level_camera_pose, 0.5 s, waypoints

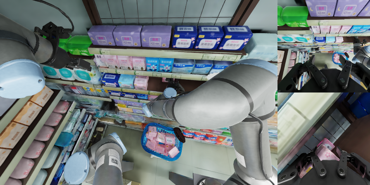R 224 695 599, 36 0 93, 64 73 -24, 72. L -295 337 370, 10 88 46, 98 0 -21, 88. Camera 764, -8 83 55, 100 10 0
R556674400536500593564573476072 L426584342510588546598500479088

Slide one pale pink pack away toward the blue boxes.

R598674371555500584557573463072
